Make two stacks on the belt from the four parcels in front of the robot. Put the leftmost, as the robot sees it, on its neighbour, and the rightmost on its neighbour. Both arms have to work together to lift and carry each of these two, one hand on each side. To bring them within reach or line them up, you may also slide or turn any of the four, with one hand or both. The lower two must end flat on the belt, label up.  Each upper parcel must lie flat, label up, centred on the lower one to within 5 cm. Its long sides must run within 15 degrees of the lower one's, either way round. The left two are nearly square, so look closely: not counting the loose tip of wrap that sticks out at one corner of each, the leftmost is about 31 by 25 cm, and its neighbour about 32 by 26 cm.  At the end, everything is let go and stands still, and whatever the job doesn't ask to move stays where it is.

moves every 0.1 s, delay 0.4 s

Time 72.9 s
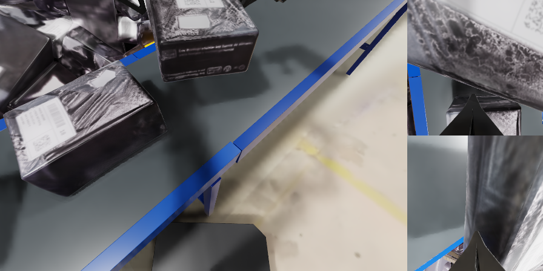C560 R521560373452588499417455469000e579498306 L466555363535592519557494418000e422472294

R465480483501491506500 L529489496501505494500 B497508500
R465480483501491506500 L529489496501504494500 B495512500
R465480483501491505500 L529489496501504494500 B494516500
R465480483501492505500 L529489495501505494500 B494519500
R465480483501492505500 L529489495501505494500 B494520500
R465480483501491505500 L529489495501505494500 B494520500
R465479482500491506500 L529489495501505494500 B494520500
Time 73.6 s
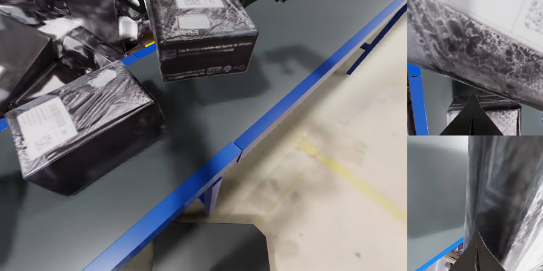C560 R521560373452588499417455469000e579498306 L466555363535592519557495418000e422472294

R465479482500491506500 L529489495501505494500 B493520500
R465479483501491506500 L529489495501505494500 B493520500
R465479483501491506500 L529489495501505494500 B493521500
R465479483501491506500 L529490495501505494500 B494521500
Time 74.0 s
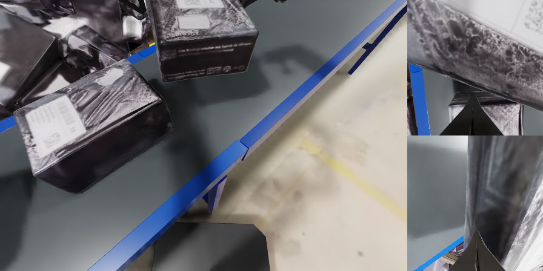C560 R521560373452588500416455469000e579498306 L466555363535592519558495418000e422472294

R465479483501491506500 L529489495501505494500 B494521500
R465479483501491506500 L529489495501505494500 B494520500
R465479483501491506500 L529489495501505494500 B494520500
R465479483501491506500 L529489495501505494500 B494520500
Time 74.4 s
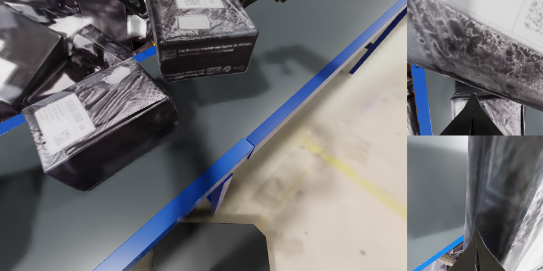C560 R521560373453588499416455469000e579498306 L466555363535592519557495418000e422472294

R465479483501491506500 L529489495501505494500 B494520500
R465479483501491506500 L529489495501505494500 B494520500
R465479483501491506500 L529489495501505494500 B493520500
R465479483501491506500 L529489495501505494500 B493520500
